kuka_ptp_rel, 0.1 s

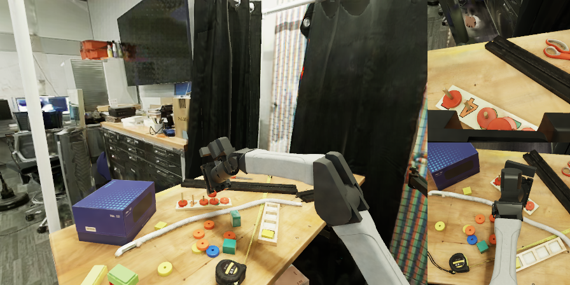R joints 0 126 119 -29 12 9, 594 -33 69, 79 -22 -57, -26 -96 0, 32. Camera 66 440 447, 71 -66 -25, -69 -73 -4

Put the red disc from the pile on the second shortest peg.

PTP_REL {A1 -0.19, A2 0.30, A3 0.11, A4 0.19, A5 -0.14, A6 -0.11}
GRIP(21.1)
